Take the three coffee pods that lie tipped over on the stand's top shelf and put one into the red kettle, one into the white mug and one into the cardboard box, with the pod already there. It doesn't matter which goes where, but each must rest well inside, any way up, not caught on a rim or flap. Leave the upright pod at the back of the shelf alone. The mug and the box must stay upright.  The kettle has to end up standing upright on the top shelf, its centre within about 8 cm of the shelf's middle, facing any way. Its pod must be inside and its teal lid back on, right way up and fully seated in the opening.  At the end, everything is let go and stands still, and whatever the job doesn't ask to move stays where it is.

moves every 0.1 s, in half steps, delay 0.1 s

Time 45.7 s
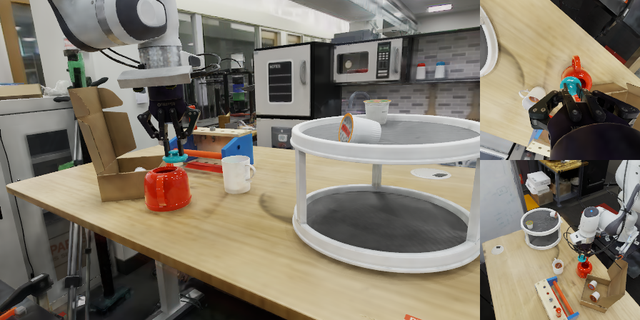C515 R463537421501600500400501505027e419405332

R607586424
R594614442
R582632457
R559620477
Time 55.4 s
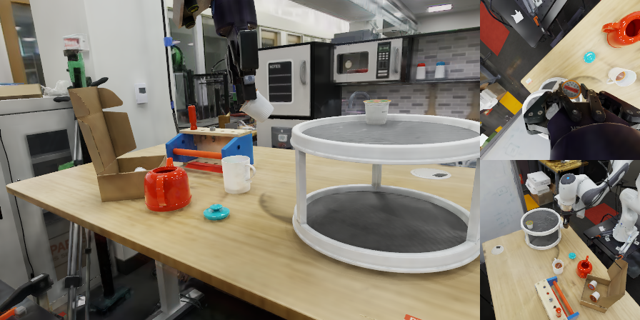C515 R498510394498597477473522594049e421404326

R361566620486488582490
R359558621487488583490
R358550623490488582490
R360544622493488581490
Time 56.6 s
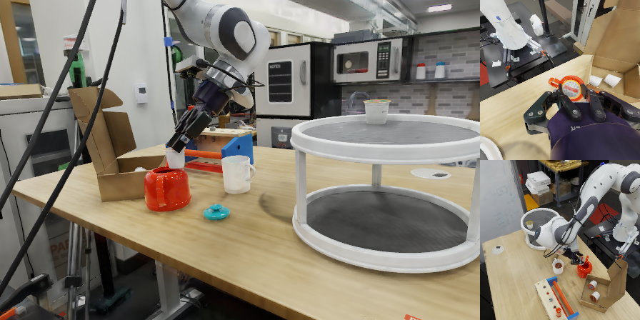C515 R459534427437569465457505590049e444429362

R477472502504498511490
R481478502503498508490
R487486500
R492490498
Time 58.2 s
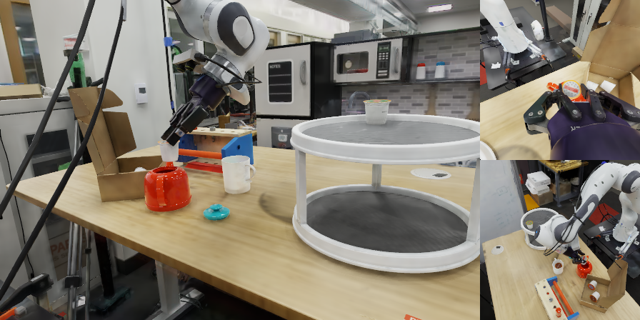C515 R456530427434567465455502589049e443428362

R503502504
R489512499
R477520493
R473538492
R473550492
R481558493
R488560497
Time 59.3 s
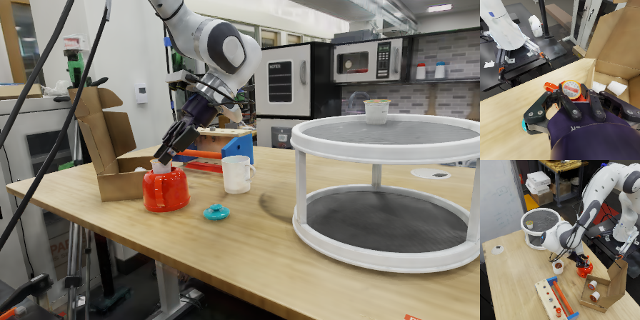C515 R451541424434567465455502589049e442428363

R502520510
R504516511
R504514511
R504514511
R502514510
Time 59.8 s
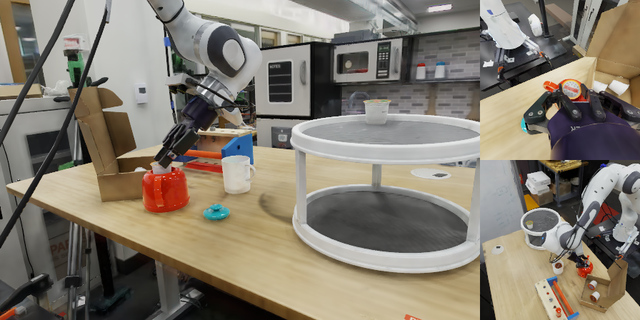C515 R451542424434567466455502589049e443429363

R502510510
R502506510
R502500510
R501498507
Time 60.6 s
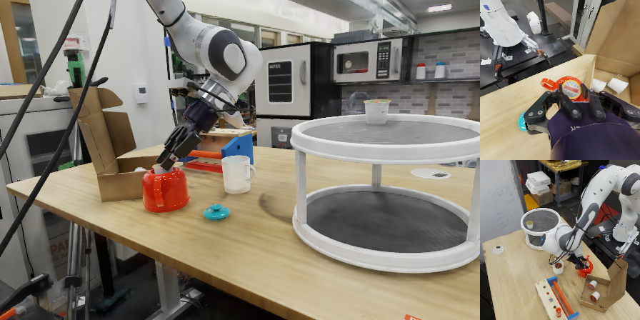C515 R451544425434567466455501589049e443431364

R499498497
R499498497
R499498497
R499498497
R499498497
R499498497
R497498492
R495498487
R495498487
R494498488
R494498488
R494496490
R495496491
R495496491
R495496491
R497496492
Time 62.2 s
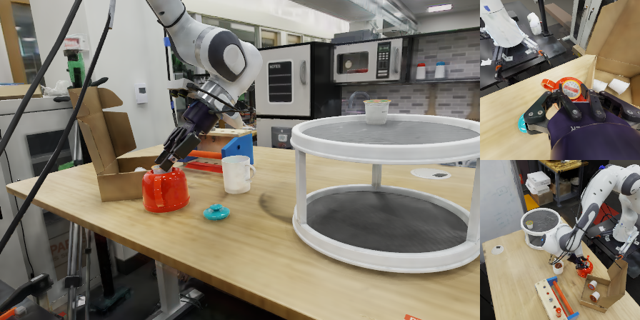C515 R451544425434567466455502589049e443430364

R498494495
R499494497
R501494498
hold
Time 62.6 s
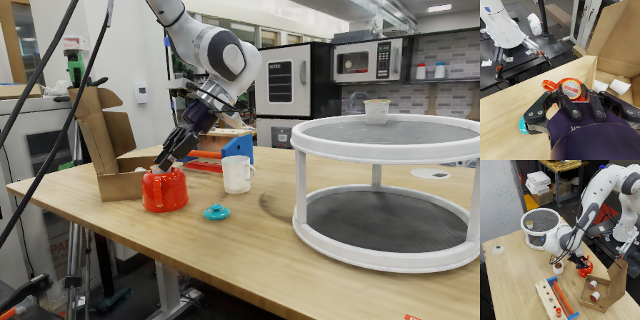C515 R451544424434567466455502589049e443430364

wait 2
R500504500
R502504501
R501504503
R501504503
R501504503
R501504503
R501504503500500500515
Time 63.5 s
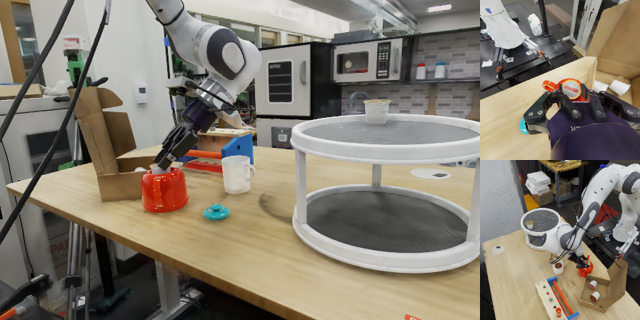C515 R450543424434567466455502589049e443429363

R501504503500500500515
R501504503500500500515
R501504503500500500509
R501504503
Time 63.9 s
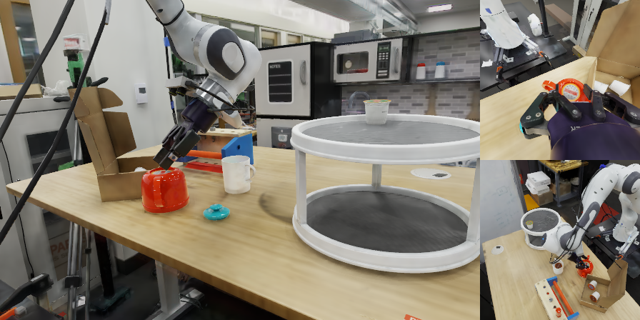C515 R450543424434567466455502589064e443429363

R501504503
R501504503
R502504501
hold
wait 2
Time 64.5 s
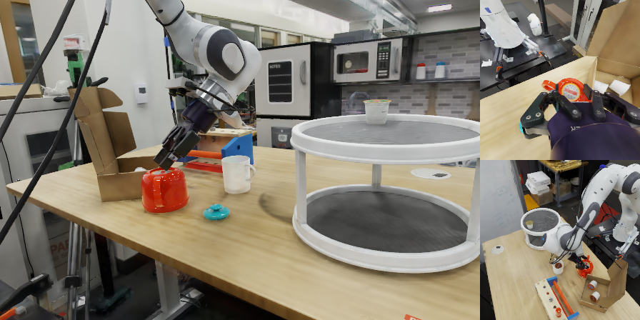C515 R450544424434567466455502590063e443429363

hold
hold
hold
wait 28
R498494499500500500460
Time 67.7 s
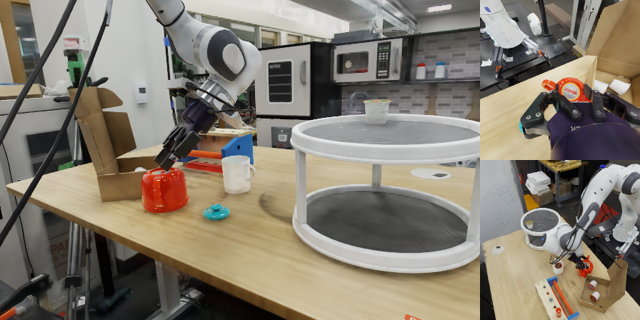C515 R451544424434567466456502590063e443430363

R496490498500500500460
R493490497500500500460
R489488495500500500460
R487490494500500500460
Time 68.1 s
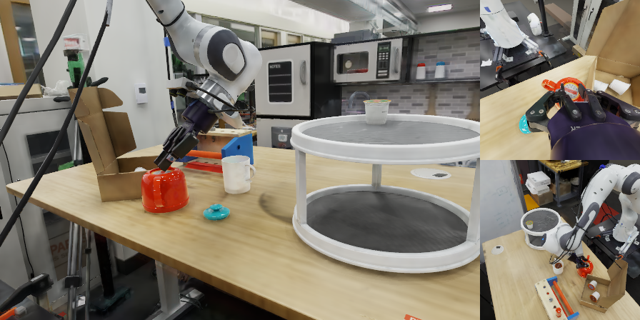C515 R451544424434567466456502590030e443430363

R487490494500500500470
R486496491500500500480
R486500491500500500490
R486504491
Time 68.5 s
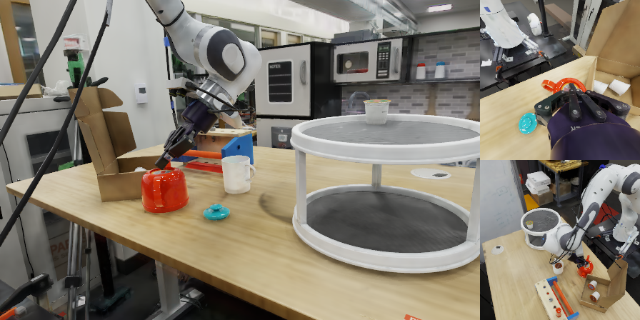C515 R450544424434567466455502589000e443430363

R486508491
R486512491
R487516494
R488518497
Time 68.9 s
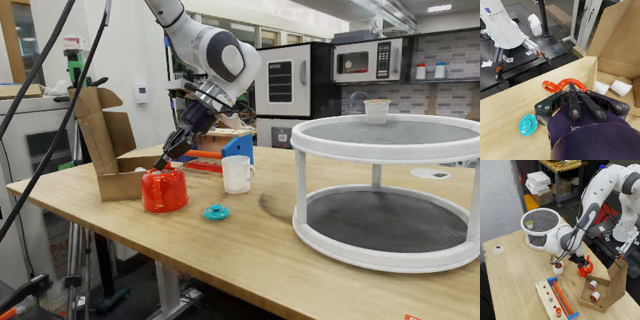C515 R450544423434566465455502589000e443430363

R489520499
R491518500
R493516501
R493512501
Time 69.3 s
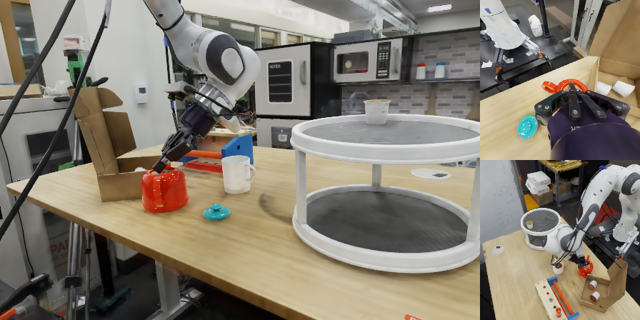C515 R449545423433565465455503589000e443430364

R495512502
R495510502
R495508502
R495506502
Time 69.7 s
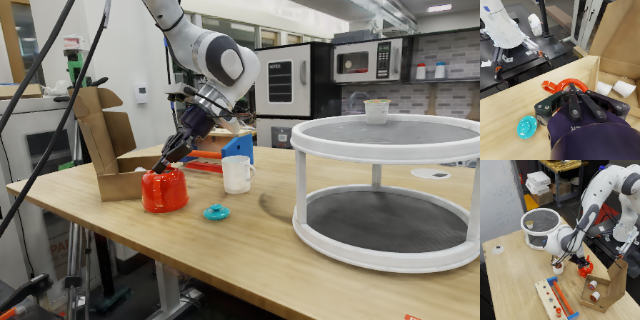C515 R449546423433566465455502589000e443430364

R495504502
R496502500
R496498500
R498490499
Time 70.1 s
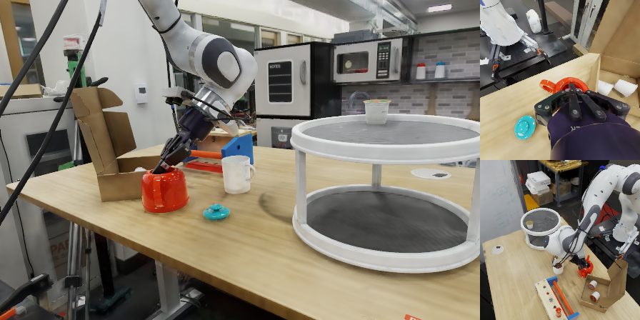C515 R448548423435568466455502589000e443430364

R502486501
R503486499
R503488499
R504490497
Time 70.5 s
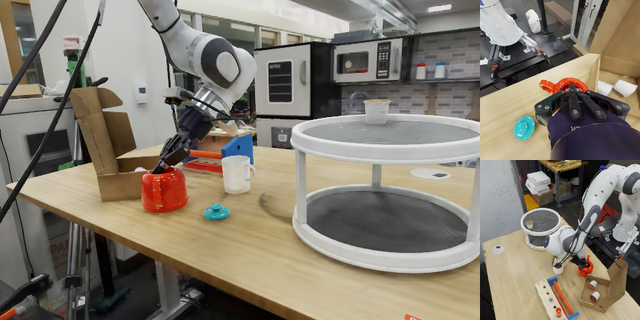C515 R448548423435568466455502589000e442430364

R502492496
R500494496
R499496497
hold
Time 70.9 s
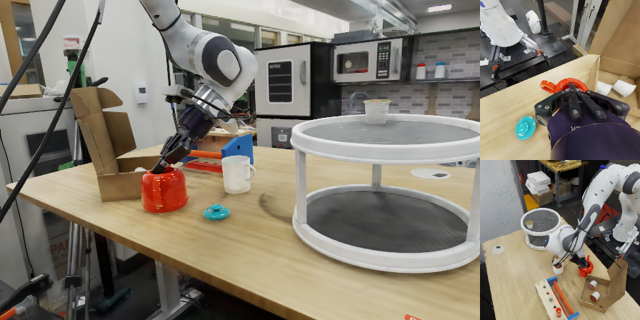C515 R448547423434567466456502590000e442429363

hold
hold
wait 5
R507488503
R514472507
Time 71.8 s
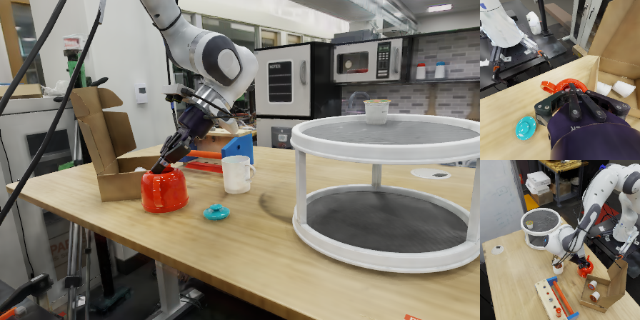C515 R448546423434567466455502590000e443429363

R524458511
R531448510501500498500
R545456493513494486540
R558466475524490474540
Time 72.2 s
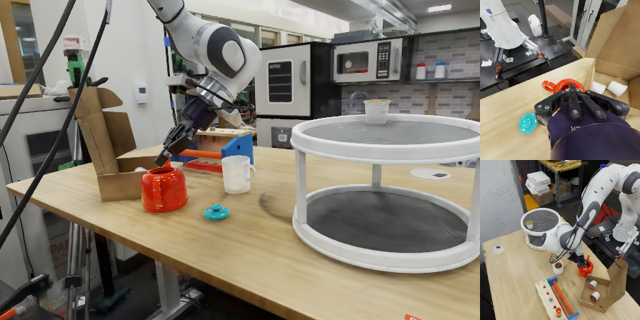C515 R452540425434567467455500589002e442427361

R580482447538480458540
R592498426548476445536
R597518411550470435526
R595534401550466431517
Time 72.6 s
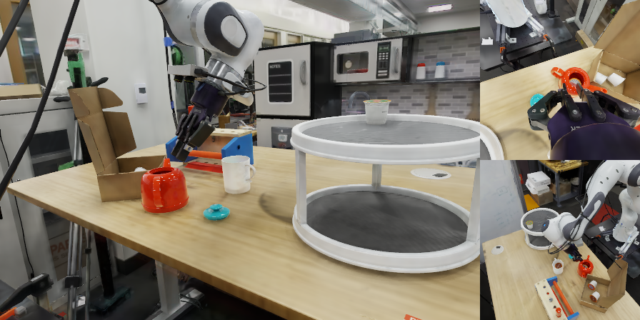C515 R465539422450583476448493585036e438420354

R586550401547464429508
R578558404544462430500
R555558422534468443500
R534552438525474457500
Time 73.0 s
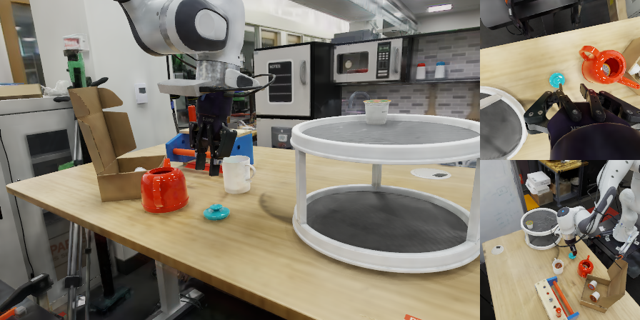C515 R481547411484598492433495574048e431410342

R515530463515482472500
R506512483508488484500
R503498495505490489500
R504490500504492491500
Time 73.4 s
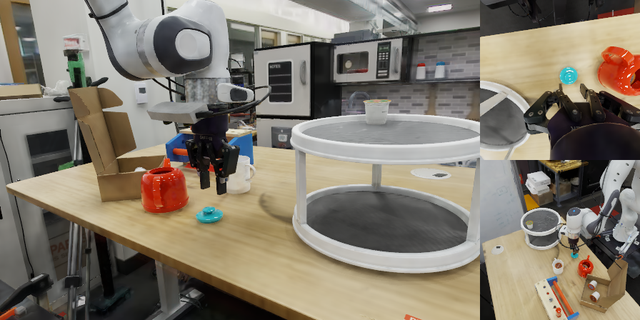C515 R483553404496600497428499569049e429409339

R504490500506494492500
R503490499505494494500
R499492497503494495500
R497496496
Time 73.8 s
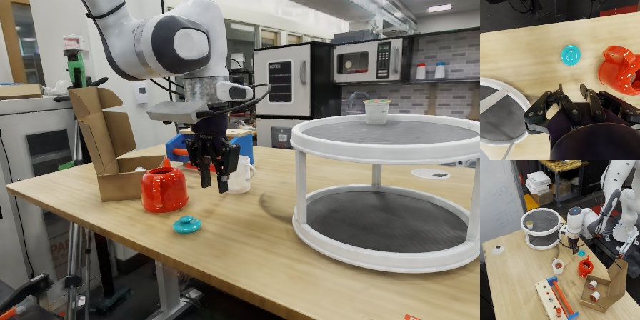C515 R484552405499600499427500568049e428408338

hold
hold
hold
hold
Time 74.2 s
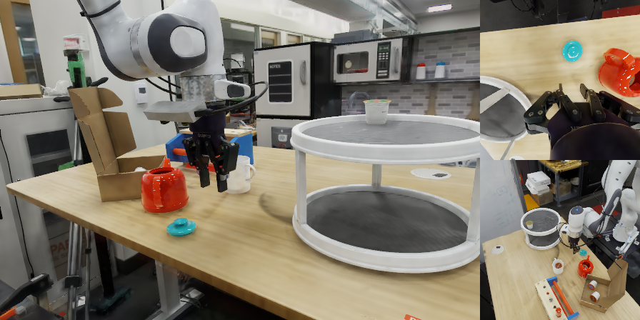C515 R483552404500600499426501567049e427408337

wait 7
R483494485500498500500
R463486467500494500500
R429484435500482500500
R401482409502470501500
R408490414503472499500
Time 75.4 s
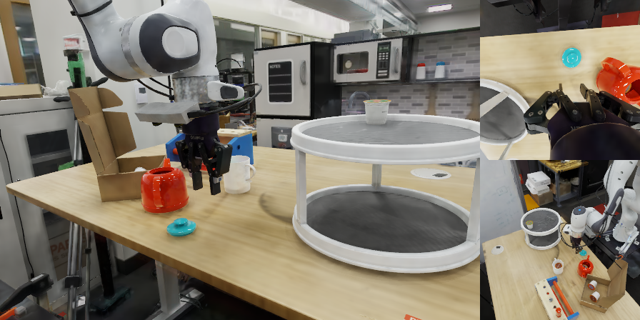C515 R477552399499600498421501562049e424406333

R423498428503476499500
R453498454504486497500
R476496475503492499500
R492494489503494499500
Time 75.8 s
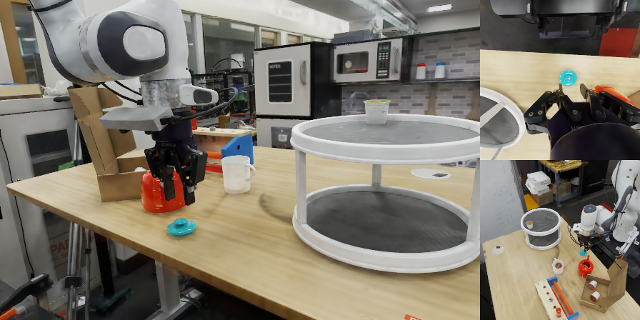C515 R468552391499600498417501555049e419404327

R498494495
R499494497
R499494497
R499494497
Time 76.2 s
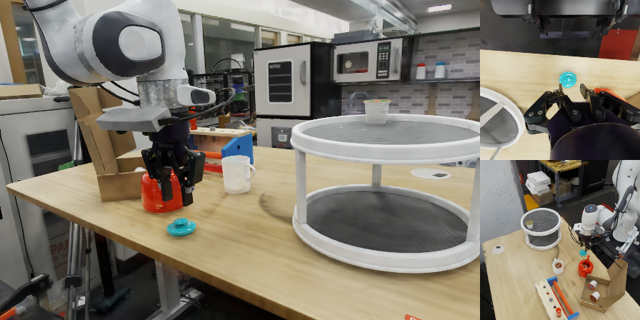C515 R467552390500600498416501554049e419403326

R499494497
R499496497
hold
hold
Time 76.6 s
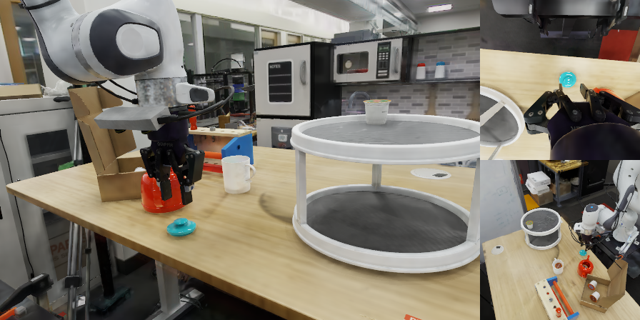C515 R467552390500600499415501553049e418403325

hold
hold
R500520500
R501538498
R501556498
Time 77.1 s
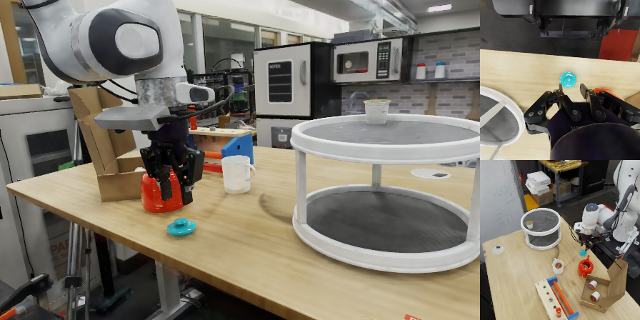C515 R467552389501600500415501553049e419403326

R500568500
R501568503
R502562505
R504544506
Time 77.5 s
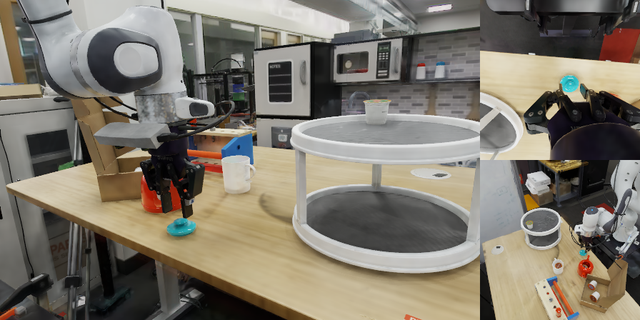C515 R467558388501600500415500553049e421404330

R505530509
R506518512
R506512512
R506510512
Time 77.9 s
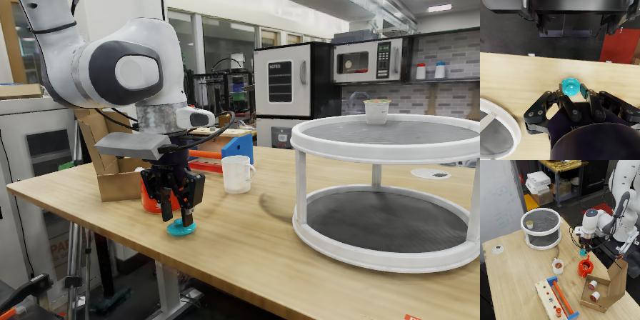C515 R467562388500600500415500553049e424406333

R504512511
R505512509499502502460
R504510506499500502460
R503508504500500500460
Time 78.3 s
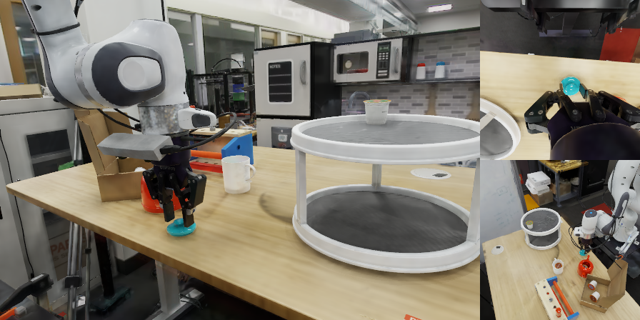C515 R467562389500600500416500553041e424406334

R499504502500500500464
R498500499500500500473
R498500499500500500473
R498500499500500500473
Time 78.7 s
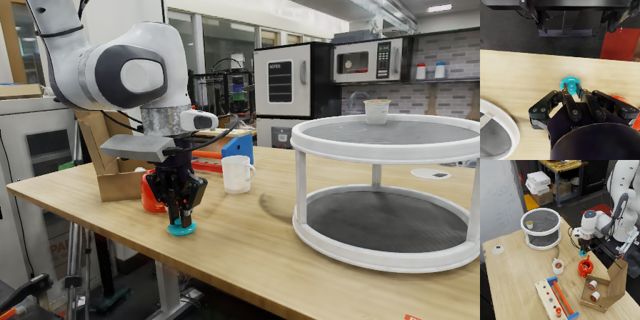C515 R468563390500600499415500553027e425406335

R497480501
R497460501
R498424528495500502490
R496392551492500503490
R494362583487500505490
R489348603483502503490
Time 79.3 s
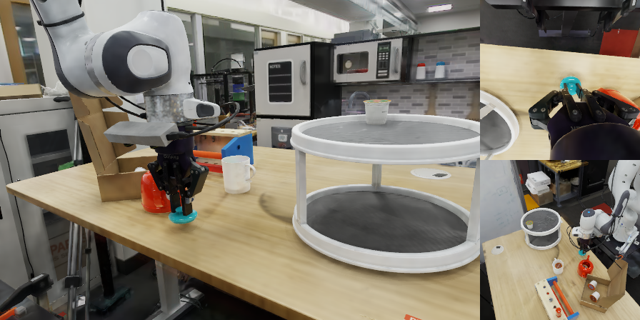C515 R468556395498600498415499552026e423405333

R475368603481502502490
R463396597481504502490
R440440589479504503490
R422474585477504502490
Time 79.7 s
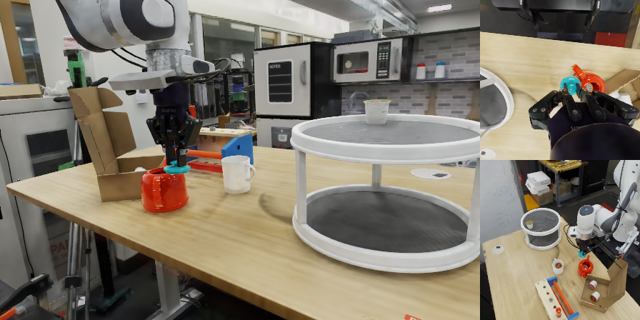C515 R463538413495600493414500552026e419405331

R433508566479504501490
R450528549482504500490
R481524522485504499490
R503512504487506498490
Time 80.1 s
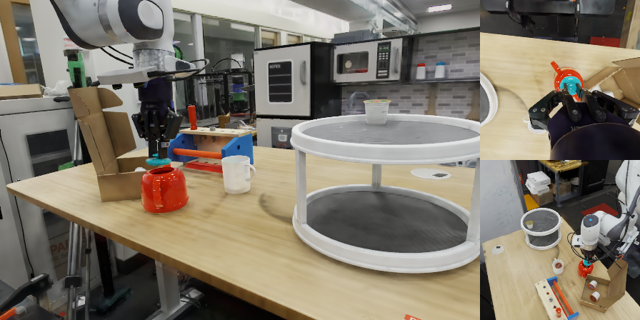C515 R450540425492599487414500551026e420407339

R514496493491506496490
R514486489491504496490
R513484486492504494490
R513484486494504495490
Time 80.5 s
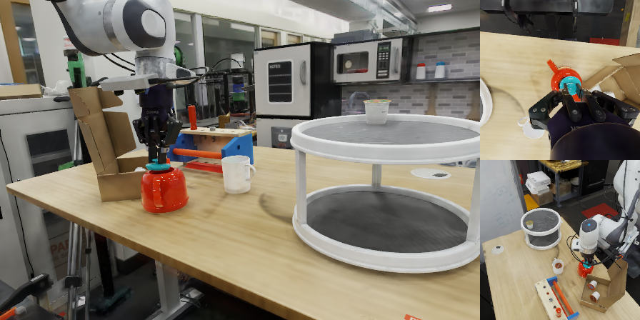C515 R450541425492598485415501552026e421408342

R512486488495504496490
R507490490
R503492493
R498494495
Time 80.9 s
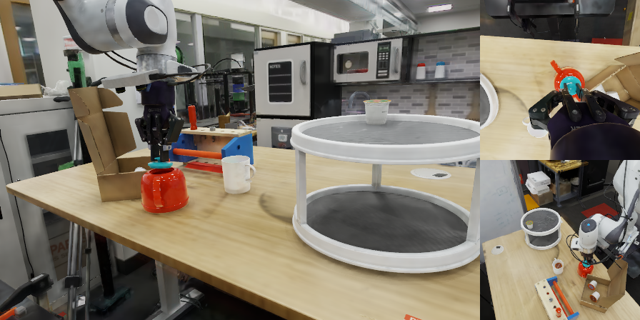C515 R452540424493598483416504553026e421408342

R497494496
R497496496
R497498496
R497500496
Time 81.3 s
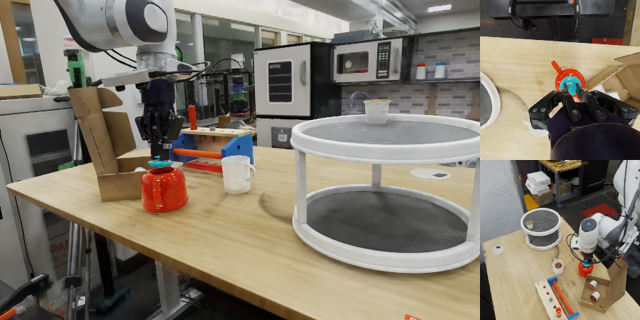C515 R452539424494598483416504554026e421408341

R497502496
R497504496
R499502497
hold
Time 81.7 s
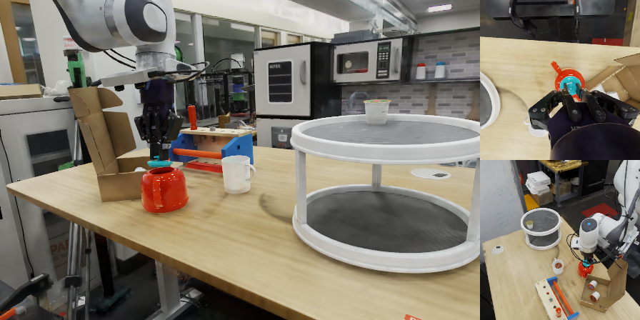C515 R452539424494598482416504553026e421408341

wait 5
R499510502
R499518502
R498522504
R499526506
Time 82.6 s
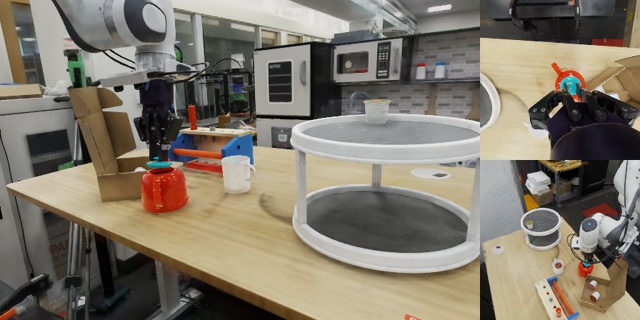C515 R451540423493598482416504553026e421408341

R501522512
R505520518
R508518521
R509518524
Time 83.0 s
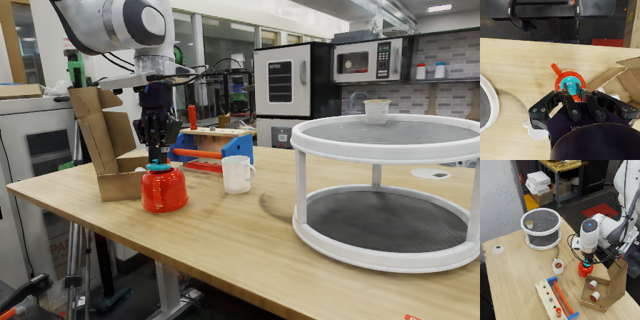C515 R451541423494598482415504553026e421408341

R509518524505500498490
R509520524511500496490
R507522519513500495490
R504522511516500494490
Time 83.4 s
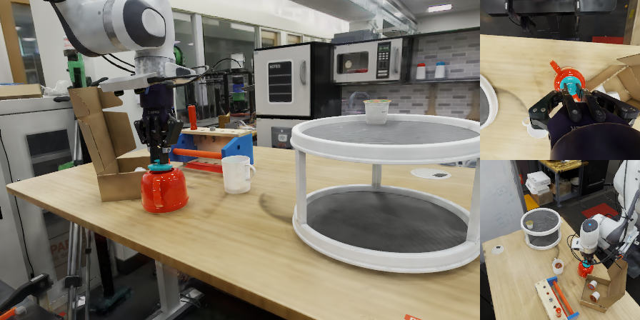C515 R452541425495599485416503553026e421408341

R503520504517500492490
R500514500519500493490
R501506498514500493490
R501504498509500495490
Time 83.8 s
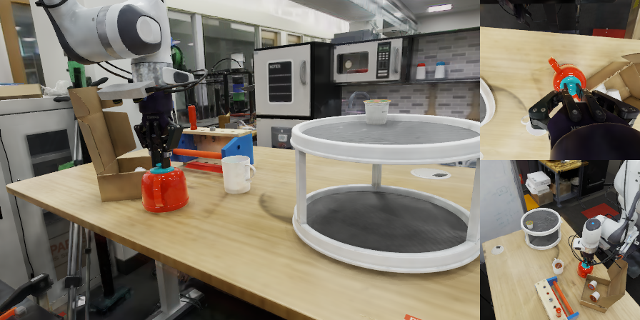C515 R452544426497600493416502553026e420407340

hold
hold
hold
hold
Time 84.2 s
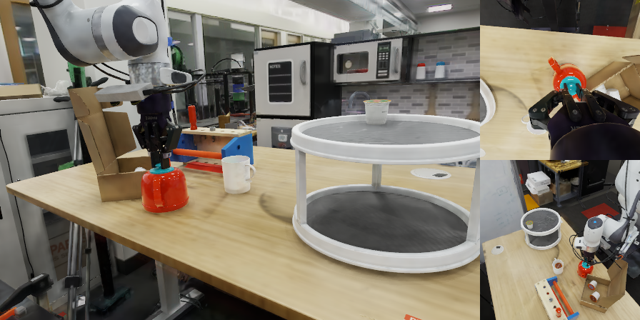C515 R452544425498600495415501553026e420407339

hold
hold
hold
hold
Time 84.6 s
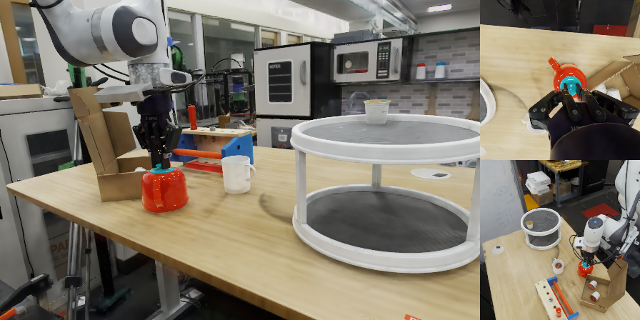C515 R452544425499600496416501554026e420407339

R500502500500500500518
R500502500500500500518
R500502500500500500518
R500502500500500500511
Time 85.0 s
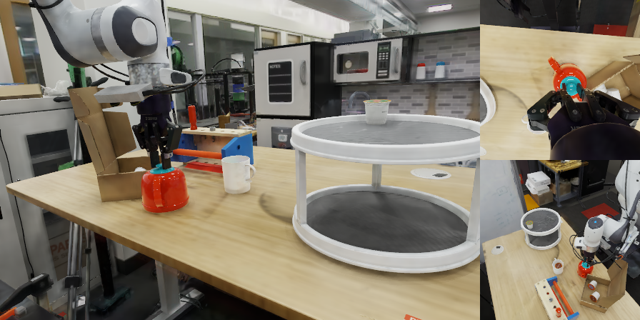C515 R452544425499600496416501554042e420407339

R500482500
R502464501
R502454486502484501500
R501448470501468503500
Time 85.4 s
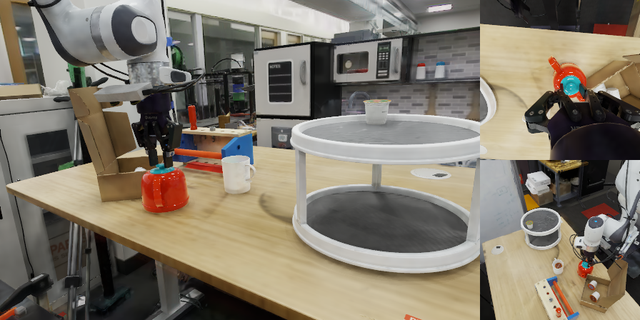C515 R452543426500600497415501553044e419406338

R500456438499444502500
R499464418498426504500
R498474406500418504500
R499480404500416504500
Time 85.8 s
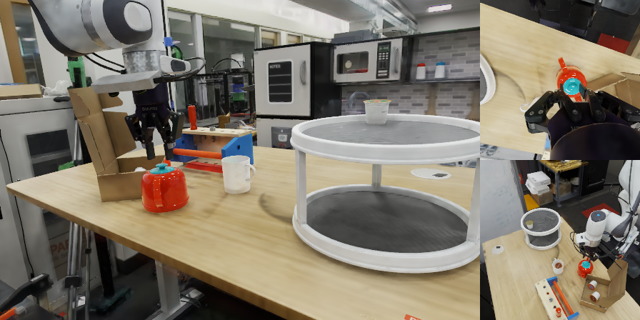C515 R453538420502600498404502529044e416404331

R497494423502434505500
R493506444503450504500
R492508470505468504500
R493504486505482504500
